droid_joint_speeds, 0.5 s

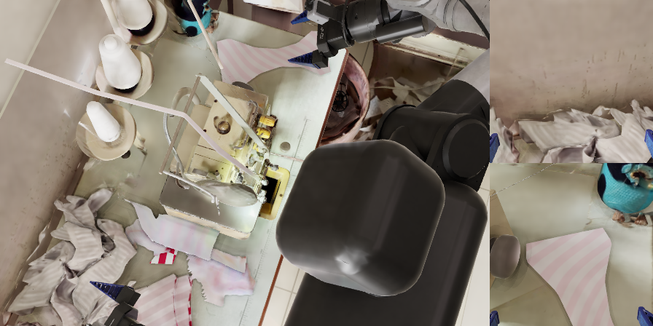R joints 47 -73 -16 -98 20 -27 -9, 286 -500 153, 78 25 -57, 31 -95 1, 98. L joints 12 11 1 -134 18 39 94, 439 220 234, 96 -15 -24, -15 -99 1, 103. Camera 140 131 1275, 11 -27 -96, -92 -39 0

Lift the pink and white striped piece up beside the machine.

[-0.41, 0.29, 0.24, 0.75, 0.05, -0.45, -0.25, 0.07, 0.00, 0.00, 0.00, 0.00, 0.00, 0.00, 0.00, 0.00]
